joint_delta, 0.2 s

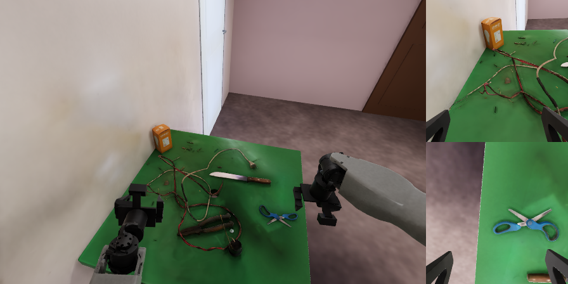R joints -43 -54 58 96 33 46 82, 557 -281 164, 0 0 -100, 13 99 0, 89. L joints -14 8 2 -119 0 34 -2, 554 275 231, 94 8 -32, 3 -99 -15, 89. Torso joints -240. Base. Camera 155 58 805, 76 -1 -65, 0 -100 0

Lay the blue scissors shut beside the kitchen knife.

B510501503
